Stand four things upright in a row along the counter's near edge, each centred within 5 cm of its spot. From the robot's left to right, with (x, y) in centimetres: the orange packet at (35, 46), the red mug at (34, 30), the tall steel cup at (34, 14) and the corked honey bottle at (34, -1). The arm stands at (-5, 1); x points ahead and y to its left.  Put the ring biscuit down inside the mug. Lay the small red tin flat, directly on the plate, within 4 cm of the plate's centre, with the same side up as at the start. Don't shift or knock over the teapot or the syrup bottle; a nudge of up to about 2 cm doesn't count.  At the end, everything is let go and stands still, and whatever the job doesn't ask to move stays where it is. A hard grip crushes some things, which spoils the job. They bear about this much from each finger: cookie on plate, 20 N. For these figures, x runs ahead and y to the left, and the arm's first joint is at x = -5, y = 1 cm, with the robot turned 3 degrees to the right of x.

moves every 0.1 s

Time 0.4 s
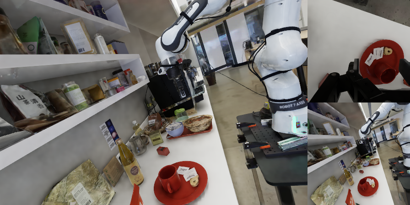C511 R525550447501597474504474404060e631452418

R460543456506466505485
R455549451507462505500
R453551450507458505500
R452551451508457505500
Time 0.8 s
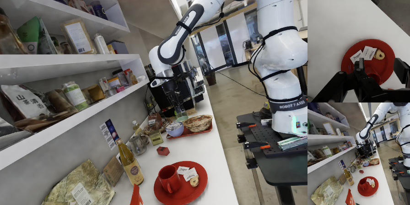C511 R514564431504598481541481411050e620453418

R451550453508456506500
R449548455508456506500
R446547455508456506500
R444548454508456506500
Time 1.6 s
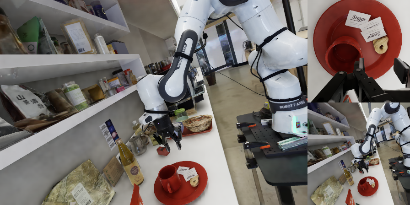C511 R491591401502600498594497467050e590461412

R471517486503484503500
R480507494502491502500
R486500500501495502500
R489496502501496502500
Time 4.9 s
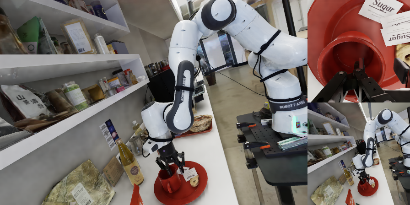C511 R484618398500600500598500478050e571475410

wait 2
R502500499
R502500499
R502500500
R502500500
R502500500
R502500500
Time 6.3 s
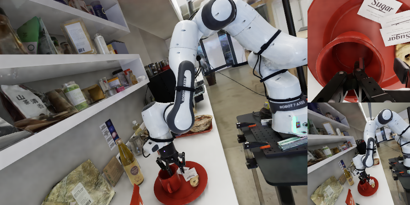C511 R485618398500600500597500477049e571475410

R501498500500500500460
R501498500500500500460
R500498500500500500463
R500498500500500500474
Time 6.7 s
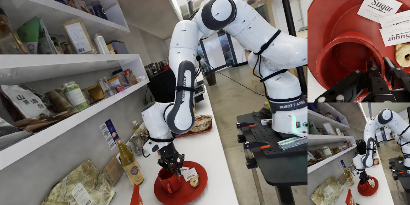C511 R485619398500600500597500477011e571475410

R500498500500500500484
R501499500500500500494
R502500500500500499494
R502500500500500499494
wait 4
R502489500
R502478500
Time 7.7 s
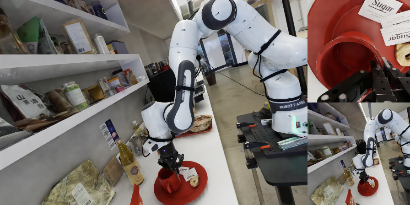C511 R484618398500600500597500477006e572474410

R504465498
R505454496
R511455490
R519461484
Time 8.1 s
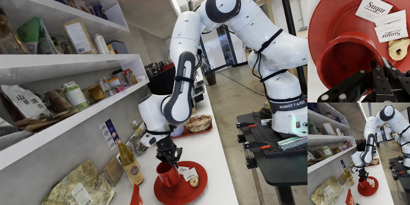C511 R486608398501600501597500477006e577470410

R534473473
R546484465
R555490458
R556492454
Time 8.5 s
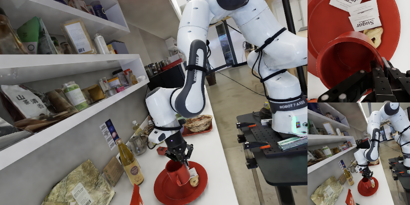C511 R500606388503600501597497477006e585464407

R554491451499500503495
R551490449499500504495
R544490451499500504495
R539490453499500505495
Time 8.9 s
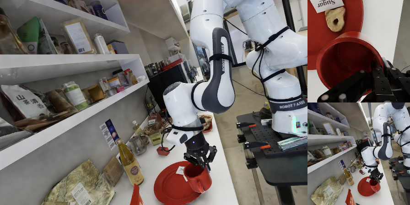C511 R518606373504600501597496478006e594460404

R528496462499500505495
R518502471499501504495
R506511482498501504495
R497517489498501504495
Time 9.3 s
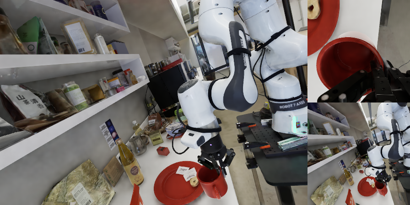C511 R527608365503600502597498477006e597459402

R491521493498500503495
R489525493498500503495
R488524493
R488521494
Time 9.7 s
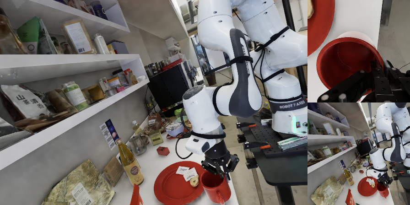C511 R528614365502600501597498477006e593461401

R488517495
R488514495
R488509494
R487505494
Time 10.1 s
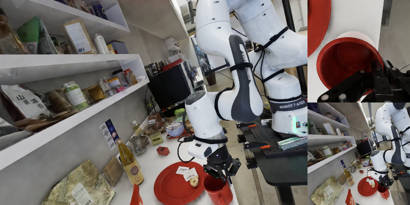C511 R528618365502600501597498477006e589463400

R487502493
R487501494
R487501494
R487501494
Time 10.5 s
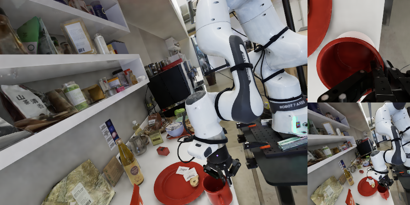C511 R528618365501600501597499477006e589463399

R488501495499500502537
R490501495500500501537
R493500497500500500535
R497501498500500500524
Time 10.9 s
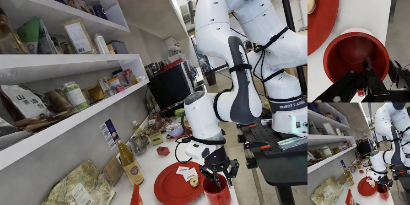C511 R525618363499600500597501477032e588464399

R501503500500500499515
R503503501500500499505
R503502501
R502501501
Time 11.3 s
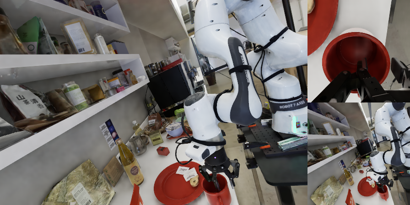C511 R525619363500600500597500477042e588464399

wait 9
R502489501
R504479502
R504465502
R505453502
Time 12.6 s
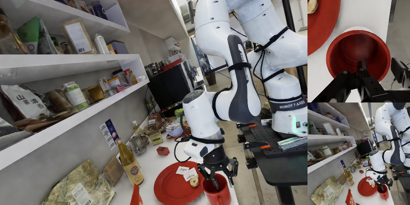C511 R524615363499600499597501476042e590463400

R504449505
R503450508501499498500
R498462516500499497524
R492474523500500495524
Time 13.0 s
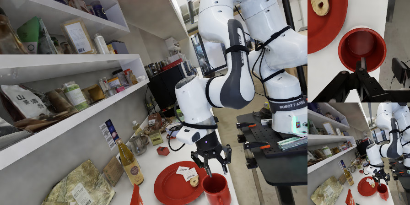C511 R522603365499600500597500476050e598458403

R481487536499500493521
R471496546498501491511
R461501554497502490500
R455506557497502489500
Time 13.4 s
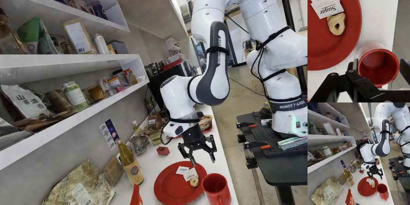C511 R514600380505600499596494473066e596459407

R457517550497501490500
R460525541497500491500
R468538529497500492500
R475546520497499494500
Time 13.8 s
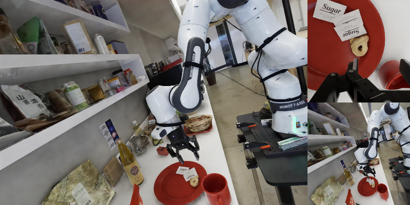C511 R504606394512599497595488470066e585464410

R481546512498499495500
R485544507498498497500
R487530502
R489517500
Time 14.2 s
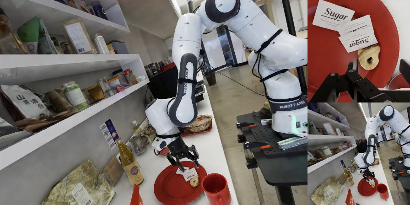C511 R501617397516599496594484471066e576471411

R491507499
R492501499
R494500499
R495500499
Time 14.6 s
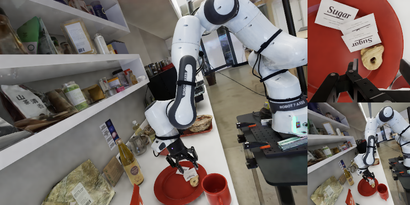C511 R500618397515599496595484471066e575472411

R496501499
R498502500
R499502500
hold
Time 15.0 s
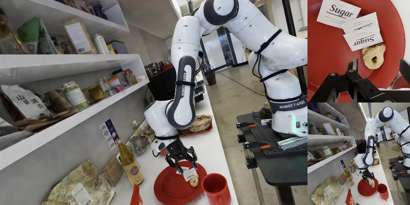C511 R499618397515599495595484472066e574472411

hold
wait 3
R501507499
R501515499
R502521499
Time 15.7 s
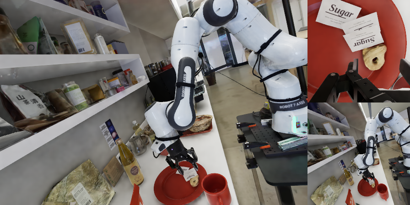C511 R499620397515599495595484472066e573473411

R503524499
R503523498
R502520498
R502516498
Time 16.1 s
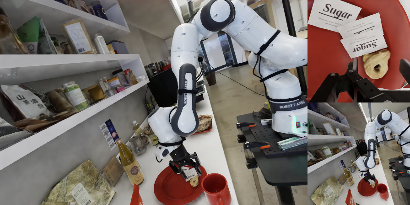C511 R501627397516599495595484472066e570476410

R502514498
R502511498
R503509498
R502505498
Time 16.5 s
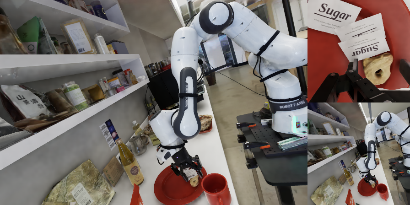C511 R501630397516599495595484472066e568478410

R501503498
R501501498
R501500498
R501500498
R501500498
R501500498500500500484
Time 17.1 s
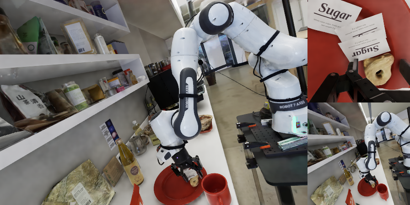C511 R501630397515599495595484472065e568478410

R502500498500500500484
R502500498500500500487
R505502498
R506502499
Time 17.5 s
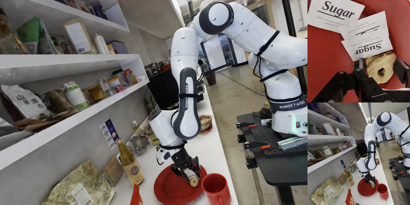C511 R500630396514599495595485472050e568478410

R506502499
R506502500
R505502500
R505501500
R505501500
R505501500
R504501500
R504501501
R504501501
R504501501
R504501501
R504501501
R504501501
R504501501
R504501501
R504501501
R504501501
R504501501
R504501501
R504501501500500499493
R504501501500500499493
R504501501500500499493
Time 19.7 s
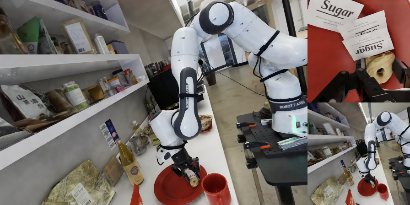C511 R500630396514599495595485472045e568478410

R505502501
R505502501
R504502501
R504502501
R504502501
R504502501
R504502501
R504502501
R504502501
R504502501
R504497501
R504492501
R504487501
R504482501
R503482501
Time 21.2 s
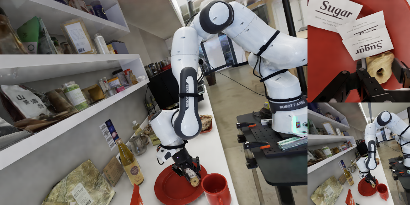C511 R502630396515599495595484472044e569477410

R501483501
R498484501
R496484501
R495485501
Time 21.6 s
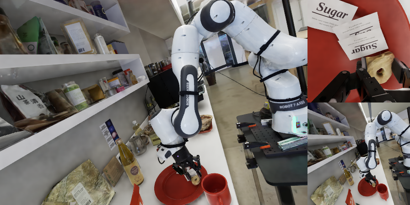C511 R502628396516599495595483473044e570476410

R495489501
R497494501
hold
R500502501
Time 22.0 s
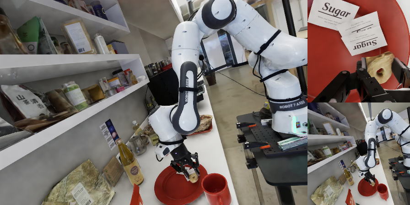C511 R502625396515599495595484473044e571475410

R500503501
R499503501
R498503500
R498502499
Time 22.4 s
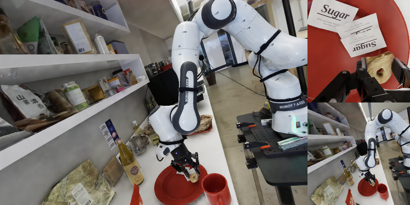C511 R502625396516599495595484472044e572474411

R498502499
R498502499
R498502499
R498502499
R498491499
R498479500
R498464500
R499449500
R503444495
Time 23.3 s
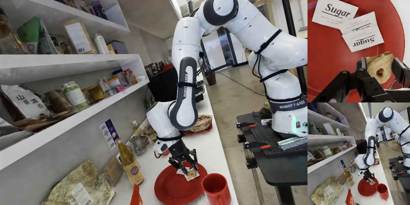C511 R501618396515599495595484473044e575471411

R507444491501501501500
R515457479502501503500
R523470469502501504500
R532484459503500506500
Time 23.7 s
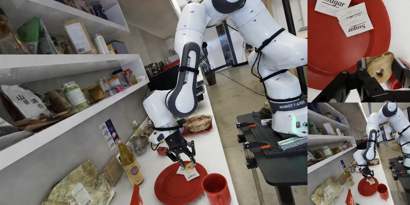C511 R503607390513599495595486472044e583465410

R534493453504500507500
R534497452504500509500
R533498453505500510500
R528497460505500510500
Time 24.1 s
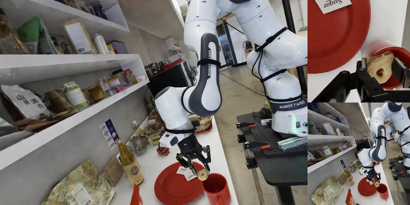C511 R512607374507600497596492472044e589463405

R524496466504500509500
R516494480503500507500
R508494493502500506500
R503493501502500504500
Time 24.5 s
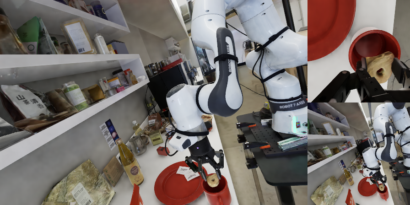C511 R517607366503600499596497472044e592461402

R500494504501500504500
R500494504501500503500
R500495504501500503500
R500495504501500503500
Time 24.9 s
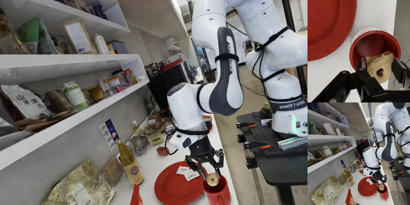C511 R517607366502600499596498471044e593461402

R501496503
R501498501
hold
hold
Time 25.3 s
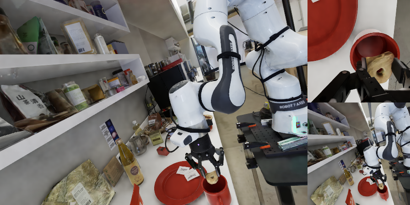C511 R517606367500600500596500471044e594460403

hold
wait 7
R497506499
R495512499
R495517499
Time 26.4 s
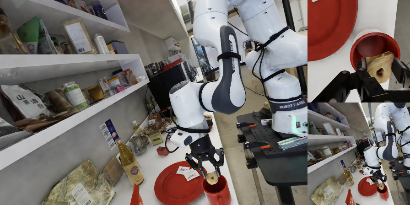C511 R517607367499600500596500472044e593460402

R495520499
R495521499
R495520498
R495520498
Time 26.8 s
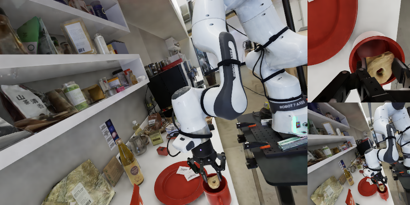C511 R517612368500600500596500472044e590462402

R495519498
R494519497
R494519497
R494519497
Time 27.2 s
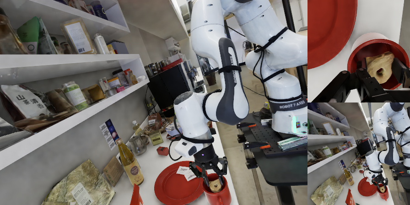C511 R518616368500600500596500472044e586464401

R494519498
R496518499
R497517499
R497513499
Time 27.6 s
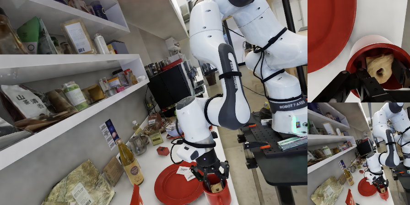C511 R518621368500600499596500472044e584466400

R496509498
R495505498
R495503498
R495503498501500500505
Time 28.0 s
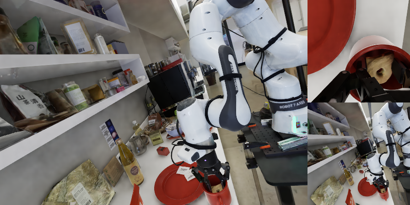C511 R518622368500600499596500472044e583467399

R495503498501500499505
R496503498501500499505
R498503499
R500502501
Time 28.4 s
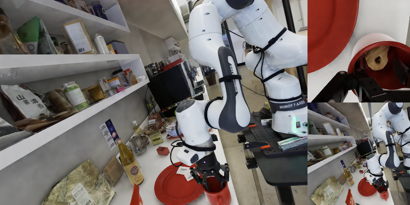C511 R517622367499600500596501472049e582468399

hold
R502500501
R502500501
R502500501
